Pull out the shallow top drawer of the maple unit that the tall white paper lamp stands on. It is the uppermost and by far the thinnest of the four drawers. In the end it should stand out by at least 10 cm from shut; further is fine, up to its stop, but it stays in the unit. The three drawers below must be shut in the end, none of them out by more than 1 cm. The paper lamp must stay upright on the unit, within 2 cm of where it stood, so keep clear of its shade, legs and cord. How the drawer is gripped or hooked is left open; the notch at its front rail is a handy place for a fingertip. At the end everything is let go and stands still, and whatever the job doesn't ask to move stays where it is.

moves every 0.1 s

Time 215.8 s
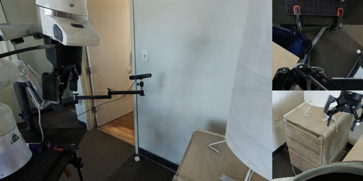C516 R451532334474594524502476597087e357435344

R509506504499502498500
R518512508498504497500
R531523515496506495500
R539529517495508493500
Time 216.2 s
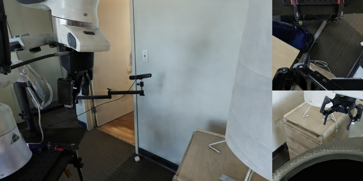C516 R461538338481596521507480598087e362434344

R547535520494509491500
R549537521493510491500
R551539522493511491500
R551539521493511491500
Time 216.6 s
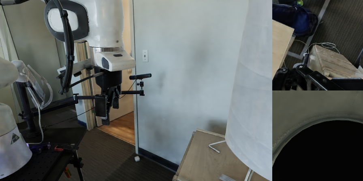C516 R482554346497599512520488597087e379433346

R551540518493511491500
R551540518493511491500
R551542516493510491500
R550542515493510491500
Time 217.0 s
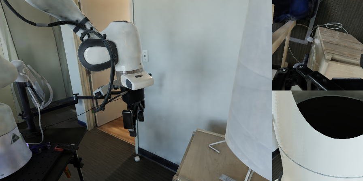C516 R503571353511599502534494594087e402437350

R549545512492511490500
R548546511492511490500
R541545506493510491500
R537541502494509492500
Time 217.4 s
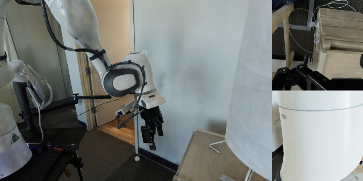C516 R521590356523597489548498588087e424449356

R527533499495507494500
R520528497495505495500
R512518496497504496500
R508512497498503497500
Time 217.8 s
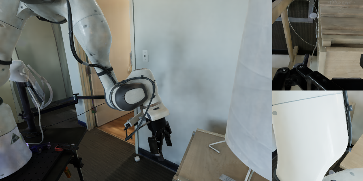C516 R528601355528594482554500584087e434458364

R503504498
R502500499
hold
hold
hold
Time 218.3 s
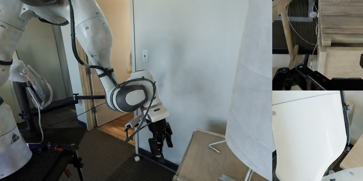C516 R529602355529594481555500584087e435460365

R503515497500500500470
R506531494500501500469
R512543492500501500472
R514543492500501500482
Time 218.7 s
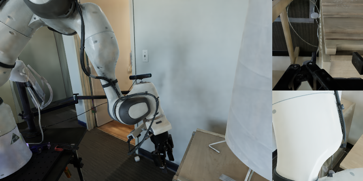C516 R531614352528594480556501583060e442468366

R513532494500500500492
R511525495
R508516497
R506510498
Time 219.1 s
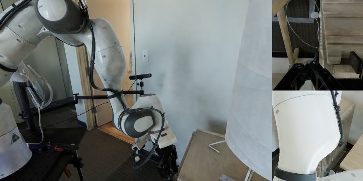C516 R535624350528594480556501583056e447477366

R503504500501500500460
R501502501501500500460
R500501501501500500460
R500501501500500500460
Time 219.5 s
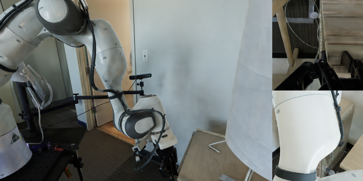C516 R535624350528594481556500583029e448478366

R500501501500500500466
R500501501500500499475
R494501505500500499476
R488501509500500500476
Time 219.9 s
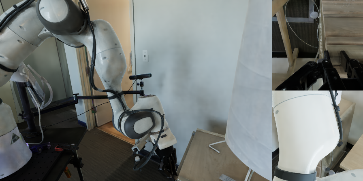C516 R534624350528594480556500583024e447478368

R473500518501500500476
R463500524
R455500529
R454500530
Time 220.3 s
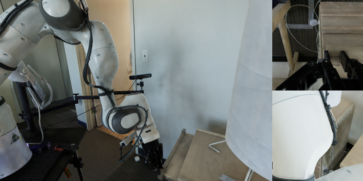C516 R520624360528594481556500583023e442474376

R459500526
R464500523
R476500515
R484500510
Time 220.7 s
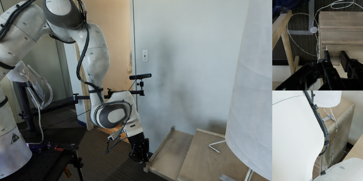C516 R507625369529594481556500583023e435471386

R494500504
R498500501
hold
hold
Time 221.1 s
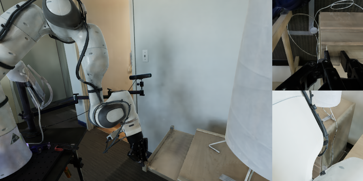C516 R506625369529594481556500583023e435471387

R499500500500500500540
R499500501500500500540
R496492502500500500540
R494484503499500500540
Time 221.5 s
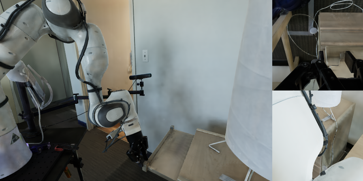C516 R505623370529594481556499583046e433469387

R489468505499500501540
R486460508499500501537
R487466506500500500528
R490477502500500500519
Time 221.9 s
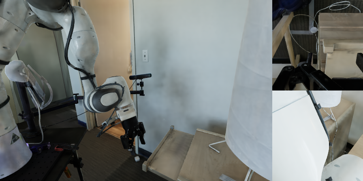C516 R501609373528594481556499583081e423458386

R496492499499500500510
R500497499
hold
hold
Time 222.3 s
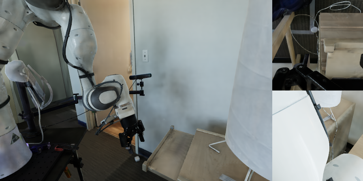C516 R500608373528594481556500583087e421457386

hold
hold
hold
hold
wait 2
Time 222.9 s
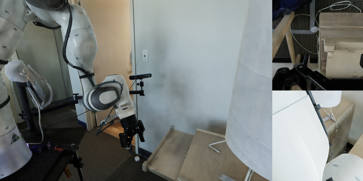C516 R500608373528594481556500583087e421457386

hold
hold
hold
hold
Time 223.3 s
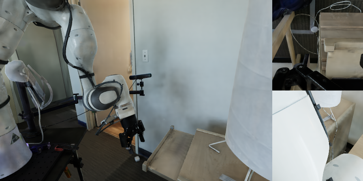C516 R500608373528594481556500583087e421457386

hold
hold
hold
hold
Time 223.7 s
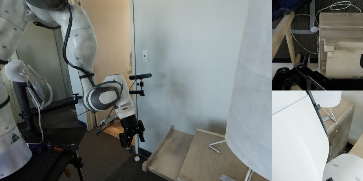C516 R500608373528594481556500583087e421457386

done
